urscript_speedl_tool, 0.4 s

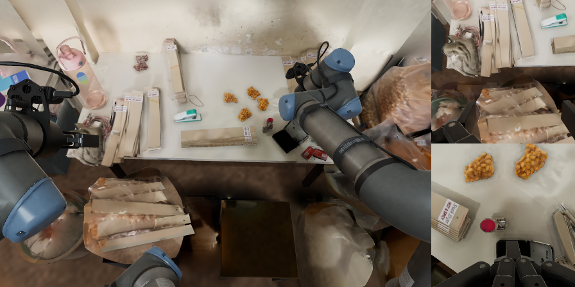R 282 807 609, -25 96 15, 85 14 51, 0. L -323 527 306, -1 88 48, 100 3 -3, 88. Camera 958, 1 87 49, 100 -1 0

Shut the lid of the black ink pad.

speedl(in_tool([-0.165, 0.237, 0.092, 0.00, 0.00, 0.00]), a=5) # right
rq_move(255) # right
speedl(in_tool([0.000, 0.000, 0.000, 0.00, 0.00, 0.00]), a=5) # left
rq_move(0) # left
